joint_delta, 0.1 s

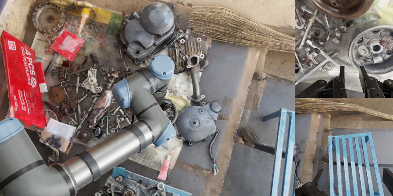R joints -72 -53 -111 -77 82 14, 370 -459 446, 50 1 -87, 2 -100 -1, 88. L joints 49 -69 98 -104 -100 -49, 448 119 107, -32 4 -95, 13 -99 -8, 25. Camera 265 75 1532, 16 4 -99, 27 -96 0

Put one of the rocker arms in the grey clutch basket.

L536445589452509657501
